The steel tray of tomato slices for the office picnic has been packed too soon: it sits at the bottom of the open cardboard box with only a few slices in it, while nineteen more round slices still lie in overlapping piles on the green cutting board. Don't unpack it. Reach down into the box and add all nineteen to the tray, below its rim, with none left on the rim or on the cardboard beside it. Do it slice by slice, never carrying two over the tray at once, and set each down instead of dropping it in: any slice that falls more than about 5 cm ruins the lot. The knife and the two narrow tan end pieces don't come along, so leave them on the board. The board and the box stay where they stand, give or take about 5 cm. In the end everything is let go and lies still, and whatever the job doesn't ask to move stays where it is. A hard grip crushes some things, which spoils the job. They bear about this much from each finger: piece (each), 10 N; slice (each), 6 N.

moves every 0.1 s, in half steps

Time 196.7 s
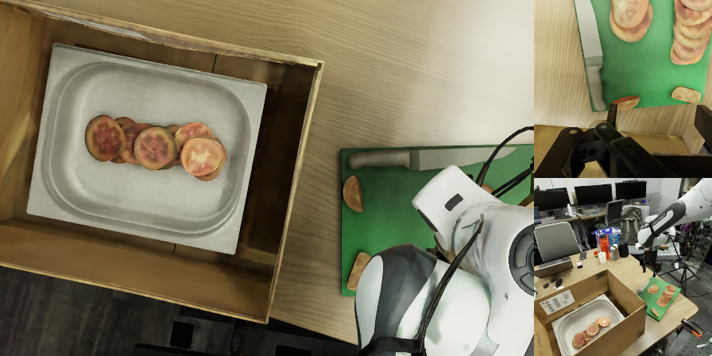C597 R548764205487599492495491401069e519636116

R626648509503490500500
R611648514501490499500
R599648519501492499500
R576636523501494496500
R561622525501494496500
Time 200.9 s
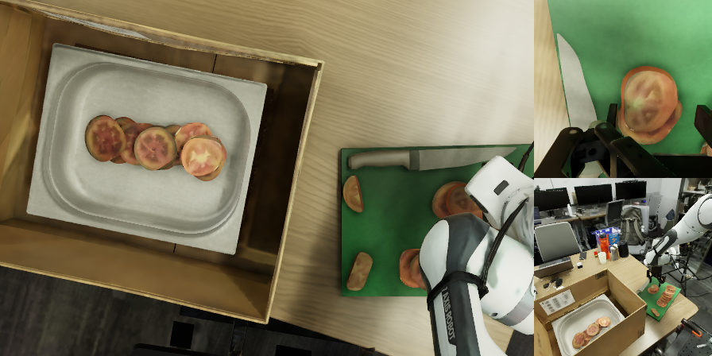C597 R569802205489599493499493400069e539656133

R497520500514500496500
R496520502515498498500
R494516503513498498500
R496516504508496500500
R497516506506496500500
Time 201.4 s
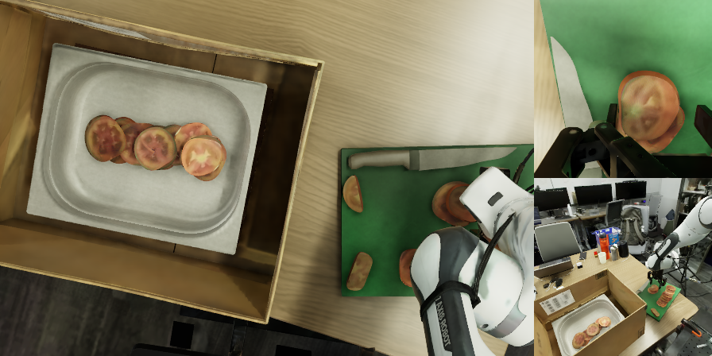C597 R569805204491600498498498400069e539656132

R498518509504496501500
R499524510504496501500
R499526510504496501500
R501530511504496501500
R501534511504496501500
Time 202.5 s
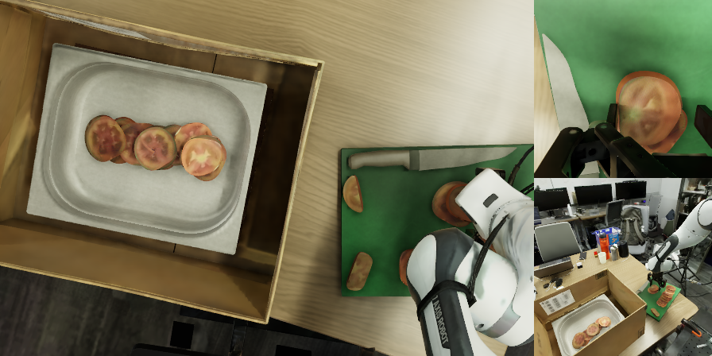C597 R568808204491600499498499400069e540657133

R505516512
R506514511
R505510510
R503504506
hold
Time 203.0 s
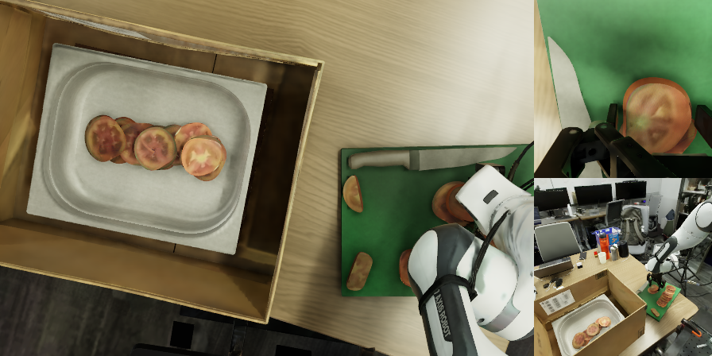C597 R568810205490600500499500400069e541659134

hold
R500496497
R500496497
R498496496
R498496496
R498496496
R498496496
R498496496
R498496496
R498496496
R498496496
R498496496
R498496496
R498496496
R497496497
R497498497
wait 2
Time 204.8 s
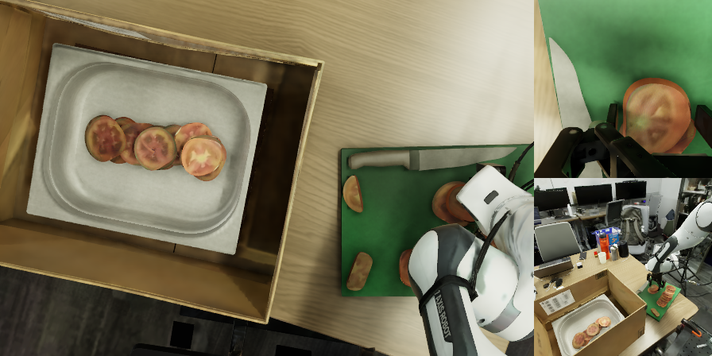C597 R569810205491600500499500400069e541659134

R499500499500500500493
R497498500500500500493
R499498501500500500495
R499498501
R500482503
R500468500
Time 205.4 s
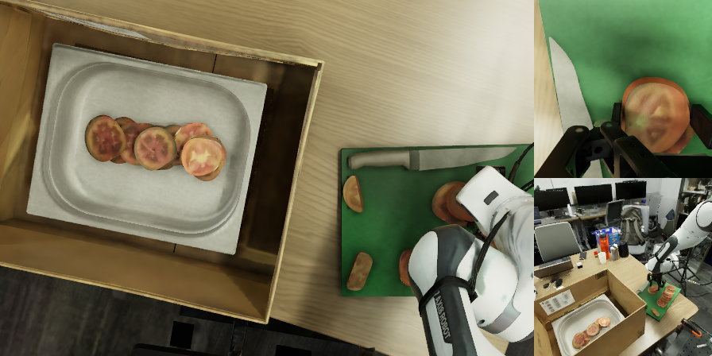C597 R569809205491600501499501400062e541658134

R500454500
R497448497
R494460497
R491474498
R489488498
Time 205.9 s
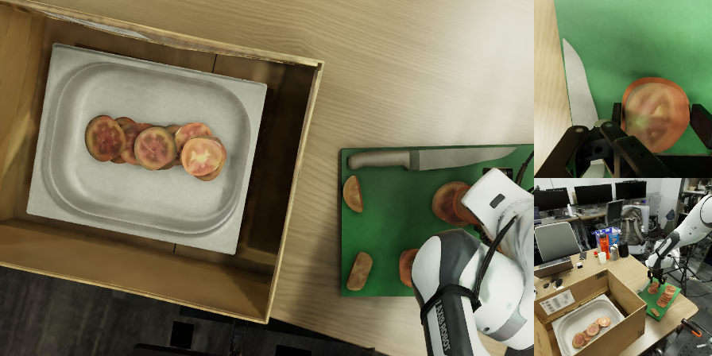C597 R570802205493600501500501400062e538654131

R487498499
R489500501
R492500503
R497500503
hold
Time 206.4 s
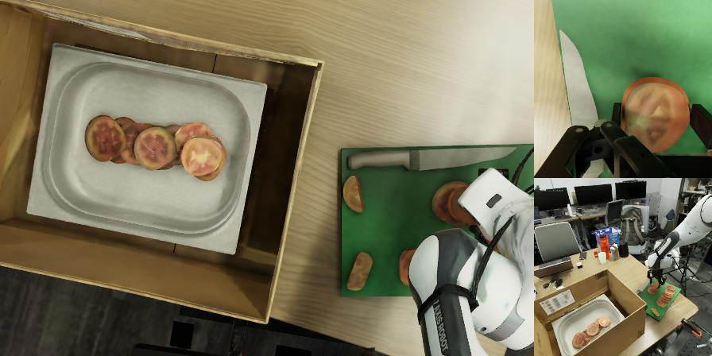C597 R568802205491600500499500400062e538654131

hold
R504500501
hold
hold
hold
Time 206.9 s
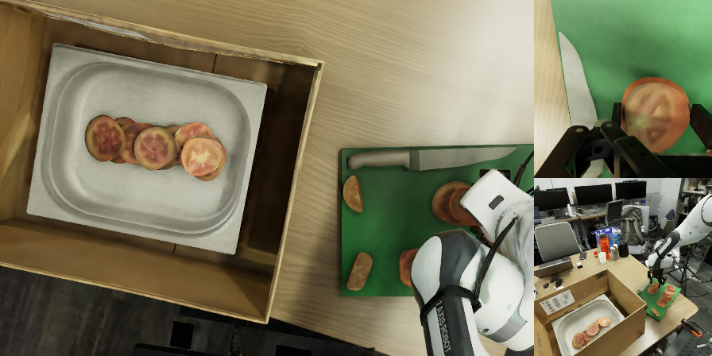C597 R568802205491600500499500400062e538654130

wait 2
R500478503
R500458503
R492420503500502500500
R485388502499506499500
R466356502496510499500
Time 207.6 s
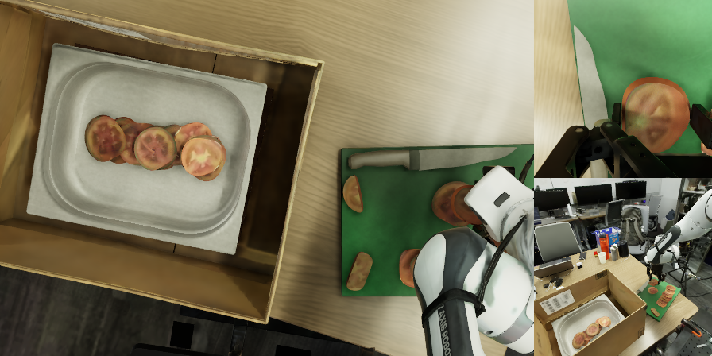C597 R567792207490599500499500400062e535649127

R448338498496516499500
R425334497494522497500
R408338495493526496500
R388354496491524495500
R377366499493524493500
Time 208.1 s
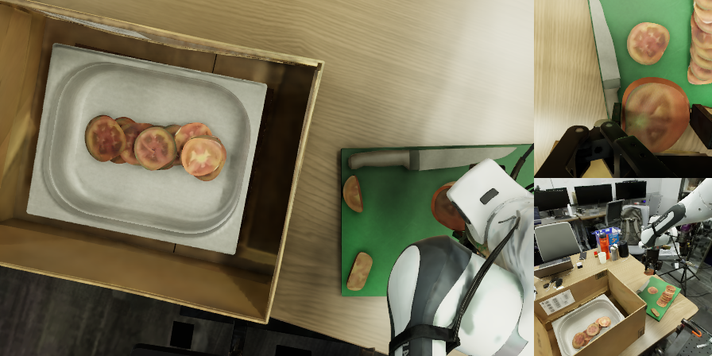C597 R553762210489599498490496401062e521637117

R366384503494520495500
R360398506497516494500
R353414507498512496500
R352426509500510494500
R346442512500510494500
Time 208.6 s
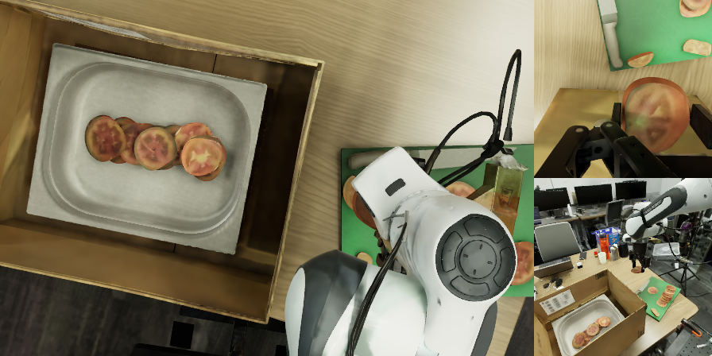C597 R524743214489599496486495401062e508631109

R344454515500510494500
R341470518500510497500
R340482520500510497500
R340492525500510497500
R340496531500508497500
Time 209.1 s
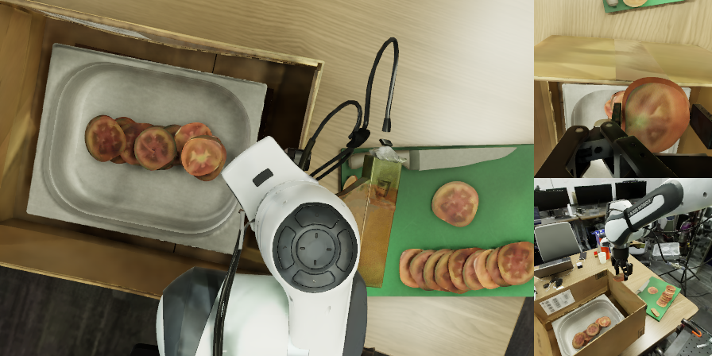C597 R492738217490599496485494401062e501630108

R340510536501508499500
R342528543501508499500
R369576546501508496500
R393618549503508497500
R432660549504508498500
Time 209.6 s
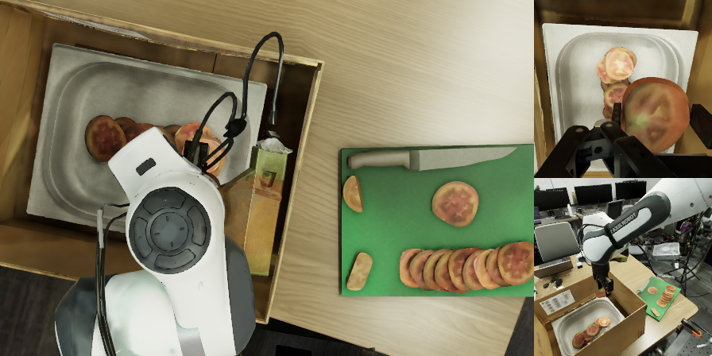C597 R466742218491599495485493401062e499632114

R457684545504508498500
R479698538504508498500
R490702532504506498500
R496690526504506498500
R496678523507506498500
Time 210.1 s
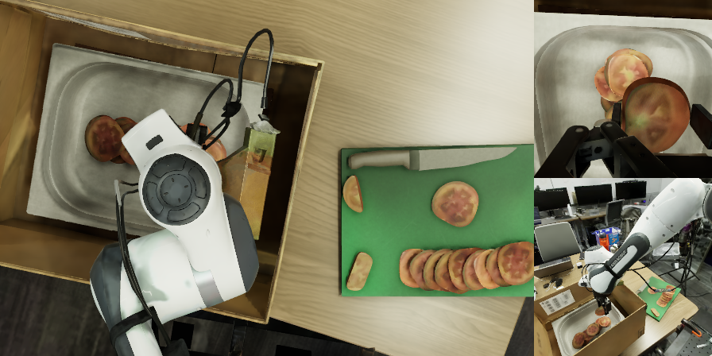C597 R461774221490599493484491402062e504643134

R494650522508504497500
R493624523508504497500
R493604523507504495500
R494592527507504495500
R496566526508504497500
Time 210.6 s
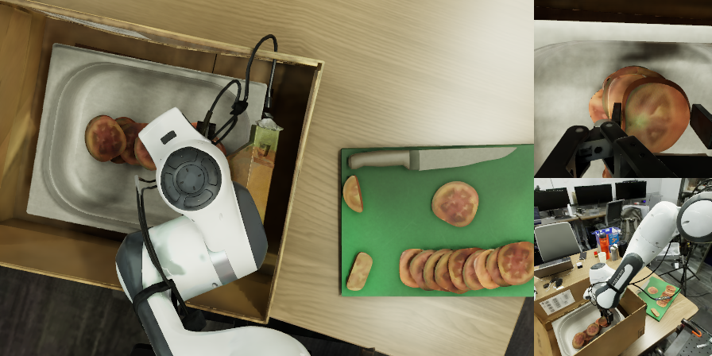C597 R461797221489599493483491402062e504654145

R497546524508504497500
R497528521508504497500
R498518520508504494500
R498514520508504494500
R498514517508504494500
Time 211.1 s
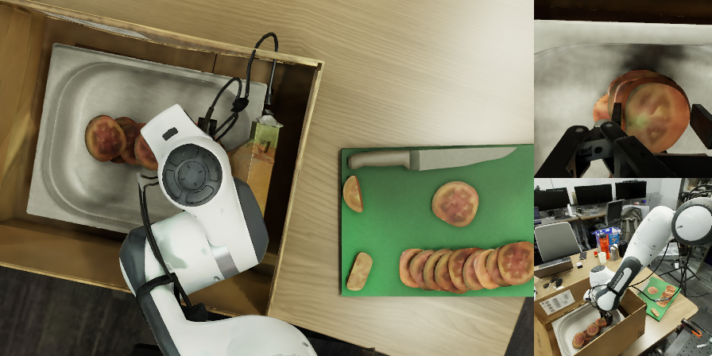C597 R461800222490599494482492402062e504657148

R496514513506502497500
R498512509
R500510506
R502504504
hold
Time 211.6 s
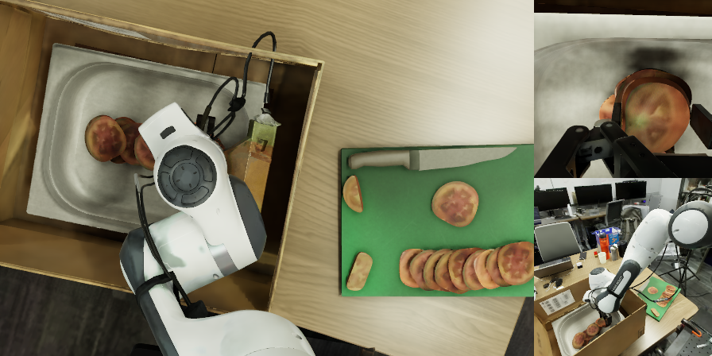C597 R460802224491600496482495402062e503658149

hold
hold
hold
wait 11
R501498496500500500508
R503498497500500500508
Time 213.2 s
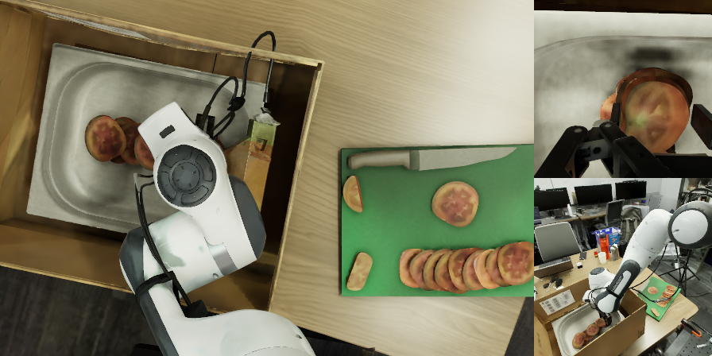C597 R460802224491600496482495402067e503658149

R503498497500500500506
R503498497
R503498497
R503498497
R503498497
R503498497
R503498497
R501498499
R500498497
hold
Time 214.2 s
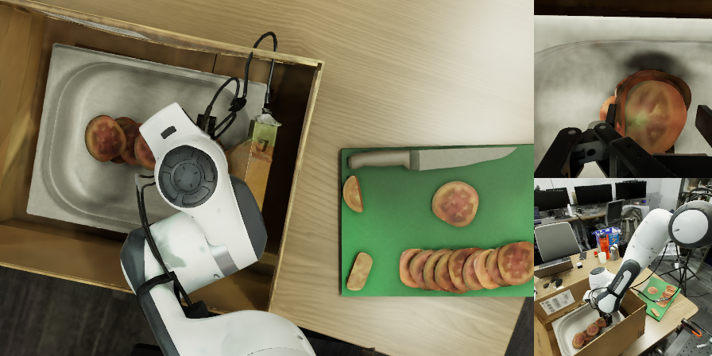C597 R460802224491600496481495402070e503658148

hold
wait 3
R500478503
R500454503
R501416501500506500500
R504388496499510499500
